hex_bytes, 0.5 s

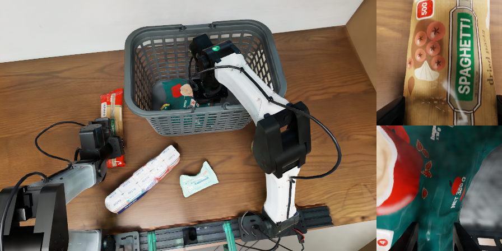R 54 698 389, -7 99 9, 99 6 14, 30. L -278 806 288, -8 78 63, 99 0 14, 75. Camera 830, 0 92 40, 100 0 0

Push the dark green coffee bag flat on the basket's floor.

79E64F68F7D8822888BAA800800800800800800ADA
